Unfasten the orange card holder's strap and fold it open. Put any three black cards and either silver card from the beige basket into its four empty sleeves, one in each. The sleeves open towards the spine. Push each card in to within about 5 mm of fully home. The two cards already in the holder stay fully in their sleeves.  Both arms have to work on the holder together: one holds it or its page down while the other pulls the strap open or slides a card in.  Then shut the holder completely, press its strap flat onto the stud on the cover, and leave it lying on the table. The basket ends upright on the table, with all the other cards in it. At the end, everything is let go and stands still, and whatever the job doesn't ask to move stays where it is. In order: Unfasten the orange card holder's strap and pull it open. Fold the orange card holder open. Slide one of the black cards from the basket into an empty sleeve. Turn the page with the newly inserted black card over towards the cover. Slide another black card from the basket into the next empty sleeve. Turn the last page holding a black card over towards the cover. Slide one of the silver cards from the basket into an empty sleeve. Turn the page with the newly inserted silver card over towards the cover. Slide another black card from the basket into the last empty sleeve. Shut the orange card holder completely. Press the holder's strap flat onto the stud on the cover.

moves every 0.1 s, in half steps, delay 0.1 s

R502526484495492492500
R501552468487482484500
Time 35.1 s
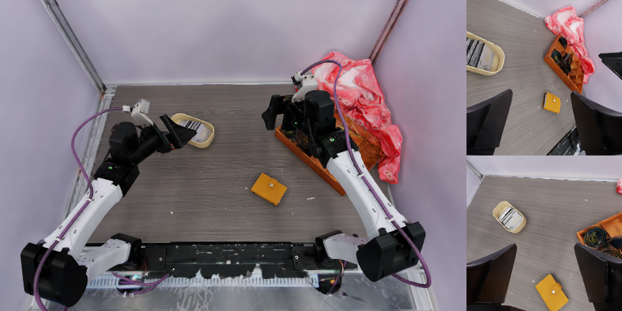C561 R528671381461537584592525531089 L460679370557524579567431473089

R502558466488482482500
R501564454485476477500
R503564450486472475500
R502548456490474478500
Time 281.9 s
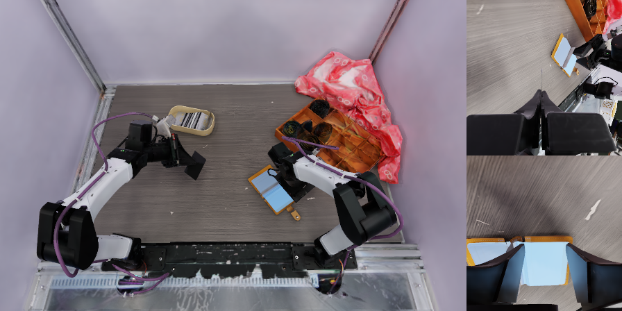C561 R545739344532592521557499418061 L464706359572555541567429478001

hold
hold
hold
hold
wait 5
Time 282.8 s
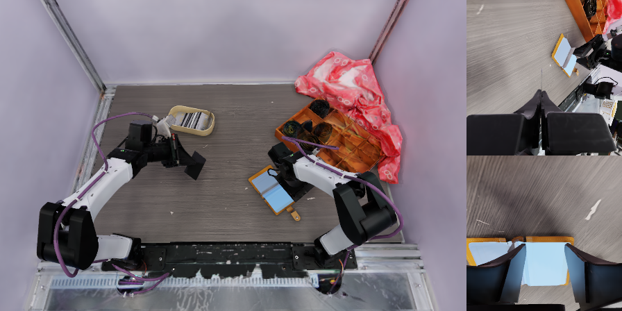C561 R545739344532592521557499418059 L464706359572555541567429478001

hold
hold
hold
hold
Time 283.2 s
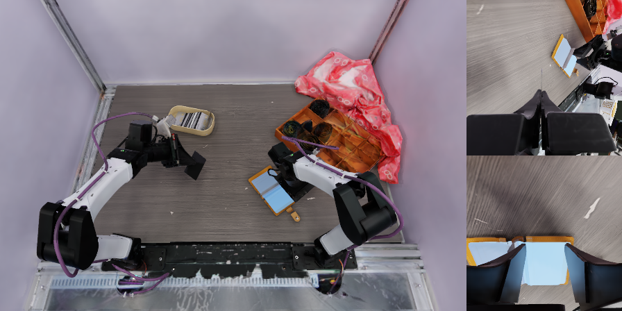C561 R545739343531593520557499418059 L464706359572555541567429478001

hold
R500500504502500499495
R500500504502500499495
R500500504502500499494
R500500504503500501494
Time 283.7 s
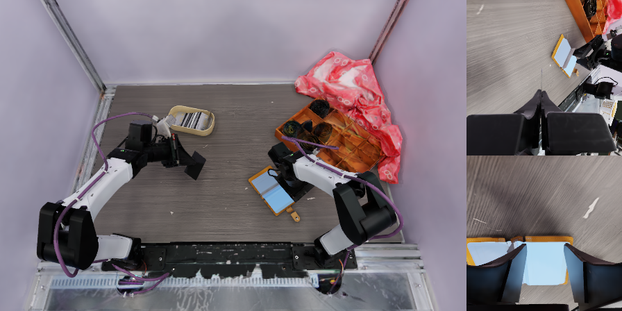C561 R545739343532593520557498418057 L464706359572555541567429478001

R500500504503500501495
R500500504503500501495
R497500509503496501507
R493500514503494501500
R487500520503490501500
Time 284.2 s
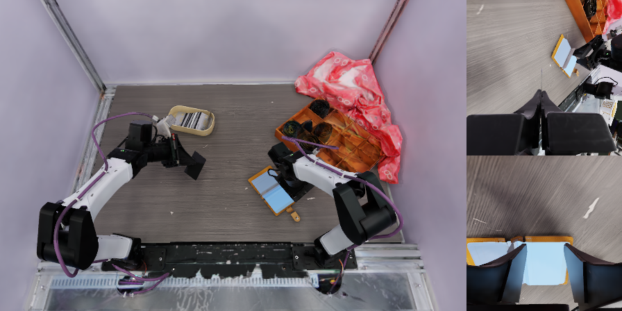C561 R545739343532593520558498418057 L464706359572555541567429478001

R481500526502486499500
R477500534503482501500
R471500540504480502500
R467500545507480503500
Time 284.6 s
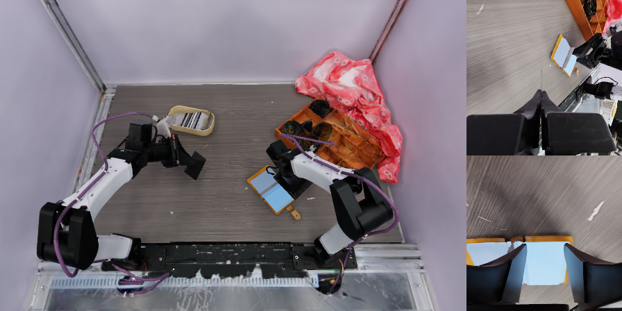C561 R544738346532593519563495422057 L464706359572555541567429478001

R461502547507478503500
R458502549508478505500
R454502551509476506500
R452502550509476506500
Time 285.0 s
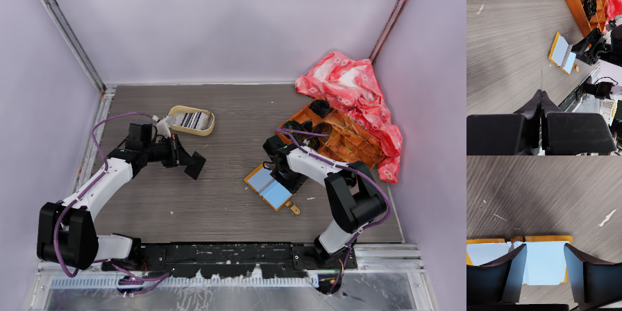C561 R542738350531593521569493428057 L464706359572555541567429478001

R450502552510474508500
R446502552508474509500
R447502551508474509500
R444502550508476509500
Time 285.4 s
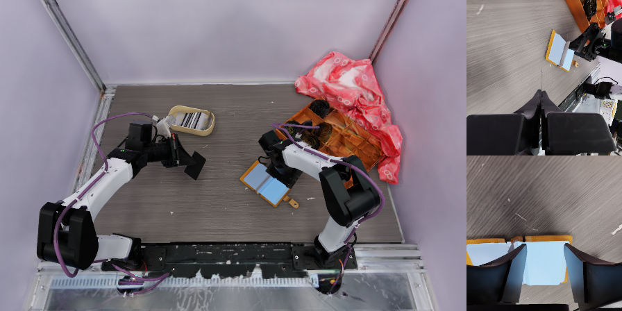C561 R539738355529593524577493436057 L464706359572555541567429478001

R446502549508476509500
R445504548508476509500
R445502548507474510500
R444502546507474510500
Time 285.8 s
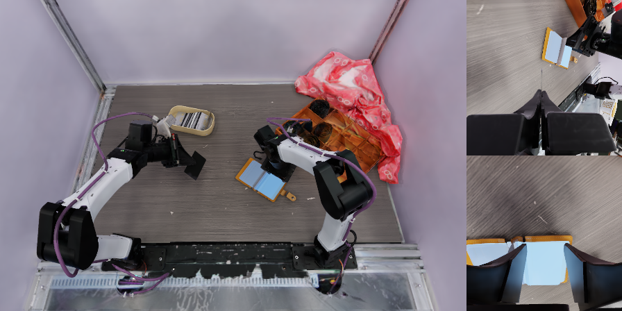C561 R535738360526593527583493444057 L464706359572555541567429478001

R444504546507474510500
R451504534507480510500
R454502532507482510500
R455504529507484510500
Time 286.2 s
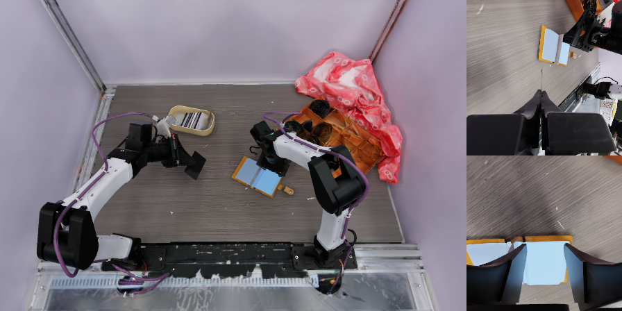C561 R532738364523593529587493452057 L464706359572555541567429478001

R455502529505484508500
R456504528505484508500
R455502527507484510500
R459504524507486510500
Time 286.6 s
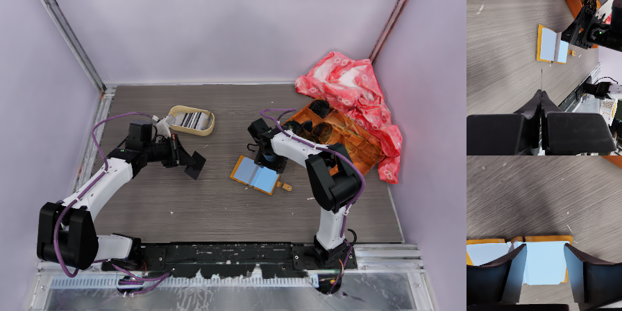C561 R529738367521593530590494457057 L464706359572555541567429478001

R459502524507488510500
R459502524505488508500
R461504521505490508500
R465504516505494508500
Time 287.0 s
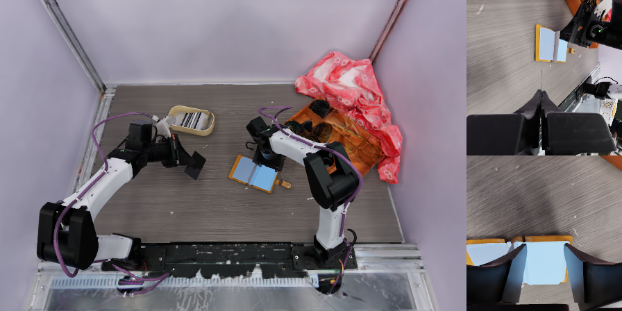C561 R528738369519593531592494461057 L464706359572555541567429478001

R470504512505496508500
R470504512505496508500
R469504511505496508500
R470504510505496508500
R473504510505496508500
R477502508505498508500
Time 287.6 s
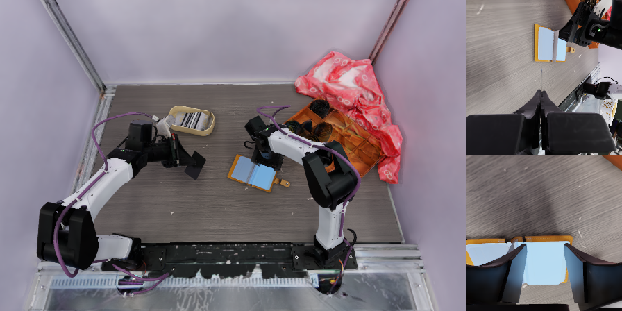C561 R526738370518593532593495463057 L464706359572555541567429478001

R483502506504500507500
R486502504503500505500
R493502500
hold
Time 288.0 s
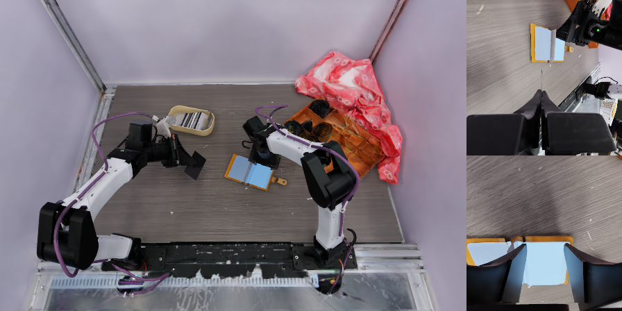C561 R524739371515593534593498464057 L464706359572555541567429478001

R502502496
R506502494
R510502493
R510502493
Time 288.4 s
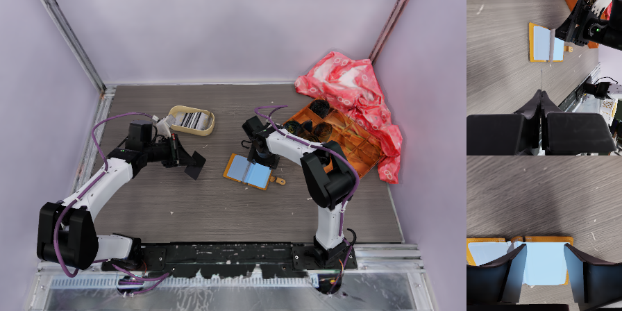C561 R523739371514593535593500464057 L464706359572555541567429478001

R510502493
R510502493
R510500493
R508500495
R505502497499502498515
R500502500500500500515
R500502500500500500512
hold
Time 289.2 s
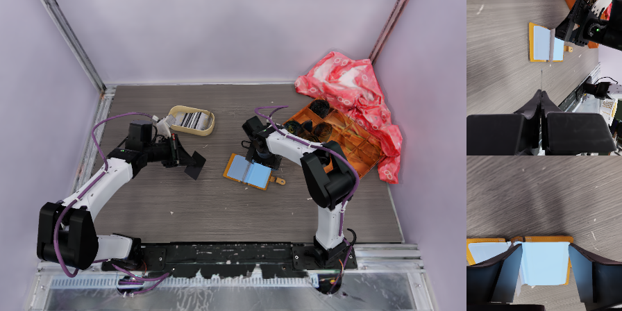C561 R523739371514593535593500463071 L464706359572555541567429478001

R500488500
R500472500
R500458500
R500442500
R497444507
R495448510505496504500
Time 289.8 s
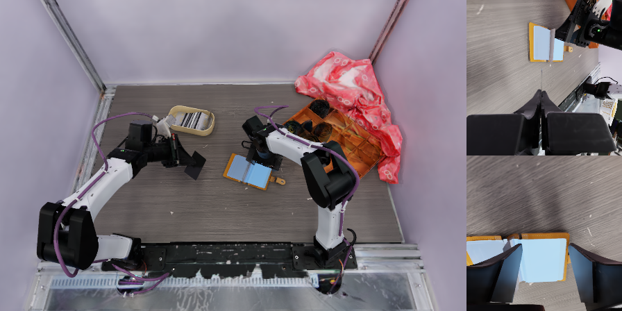C561 R524737370516593532593497462071 L464706359572555541567429478001

R495456510507496503500
R495460510507496503500
R493462512508496505500
R493462514508496505500
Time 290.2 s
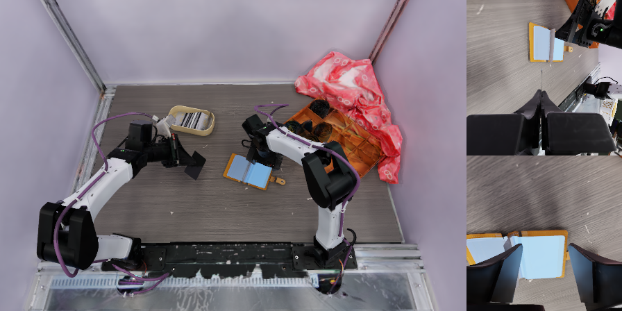C561 R524736369516594531593497462071 L464706359572555541567429478001

R493464514508496505500
R495474510505496504500
R499490503
R502504496
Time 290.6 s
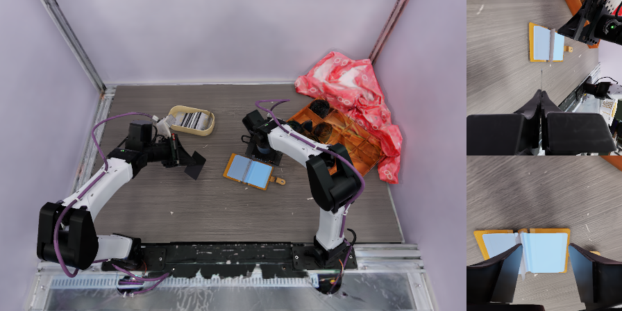C561 R522731372513592536593501463071 L464706359572555541567429478001

R502508496
R501508497
R502508499
R502508499
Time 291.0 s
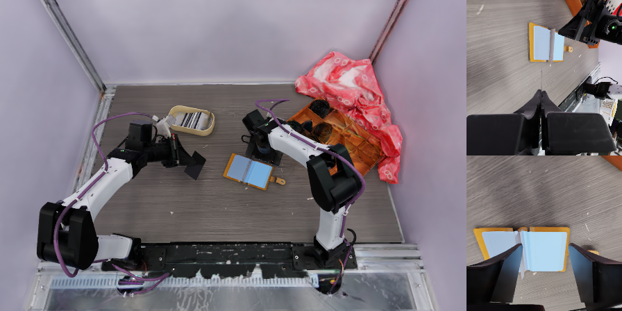C561 R522731371513593535593501464071 L464706359572555541567429478001

R502508499
R501508497
R502508499
R502508499
R502506499
R500502500506488501460
R500496500511474502460
R499490498516460506460
